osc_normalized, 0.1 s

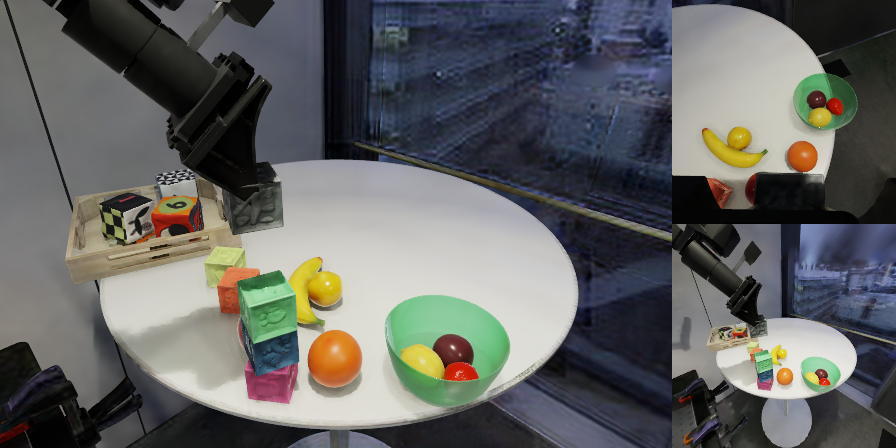R 403 -124 278, 64 -28 -71, -40 -92 0, 41. Camera 182 -478 455, 62 62 -48, 70 -71 0

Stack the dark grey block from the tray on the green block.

[0.011, -0.039, -0.016, -0.028, -0.057, -0.017, 0.24]
